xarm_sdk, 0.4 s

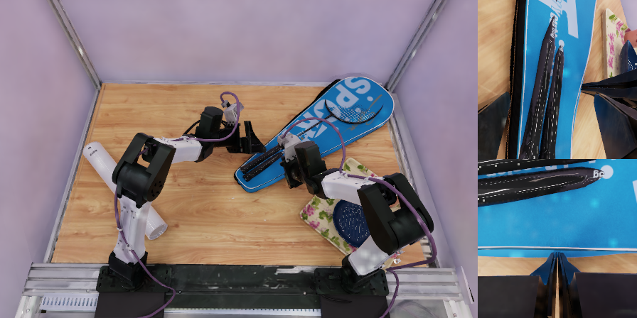R 333 -146 28, 60 35 -72, 50 -86 0, 0. L 412 -37 74, 33 -85 -40, -47 -52 71, 87. Camera -162 14 982, 50 0 -86, 1 -100 1
right.set_servo_cartesian([332.5, -145.6, 28.1, -179.7, -43.7, 30.0])
right.set_gripper_position(0)
left.set_servo_cartesian([411.6, -36.8, 74.0, 119.3, -35.2, 3.4])
left.set_gripper_position(848)

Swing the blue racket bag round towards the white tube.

right.set_servo_cartesian([332.4, -145.7, 28.0, -179.7, -43.6, 30.0])
left.set_servo_cartesian([402.8, -26.5, 62.2, 112.9, -12.0, -6.3])
left.set_gripper_position(850)
